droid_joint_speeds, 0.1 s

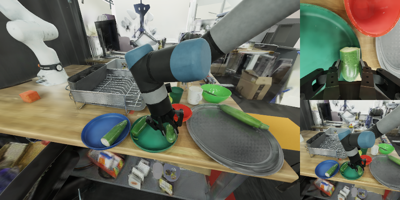R joints -158 -52 98 -117 -102 59, 483 280 36, -21 -31 -93, -54 -76 37, 33. Camera 263 481 359, 75 -39 -54, -46 -89 1

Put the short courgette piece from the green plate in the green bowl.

[0.01, -0.08, -0.08, 0.17, 0.00, 0.01, 1.00]
